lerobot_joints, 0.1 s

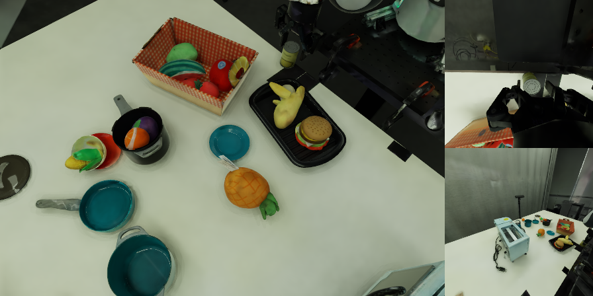R joints -44 25 12 -162 33 188 -64, 246 -201 52, 0 0 -100, 1 100 0, 69. Camera 791 121 650, -30 -34 -89, -74 67 0
{"j1.pos": -44.0, "j2.pos": 24.8, "j3.pos": 11.9, "j4.pos": -162.3, "j5.pos": 32.7, "j6.pos": 188.2, "j7.pos": -64.4, "grip.pos": 78}

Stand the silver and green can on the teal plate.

{"j1.pos": -44.6, "j2.pos": 27.9, "j3.pos": 12.1, "j4.pos": -160.5, "j5.pos": 32.1, "j6.pos": 189.5, "j7.pos": -64.7, "grip.pos": 78}
